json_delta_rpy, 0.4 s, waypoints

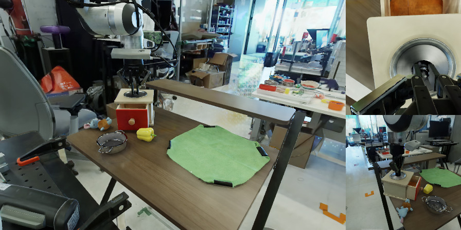R 690 330 129, 1 0 -100, -74 67 -1, 17. Camera 244 -343 379, 65 64 -41, 72 -70 3

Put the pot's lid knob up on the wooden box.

{"arm": {"position": {"x": -1.2, "y": -2.5, "z": 1.0}, "rotation": {"roll": -0.1, "pitch": 1.1, "yaw": 1.0}, "grip": 0.00}}
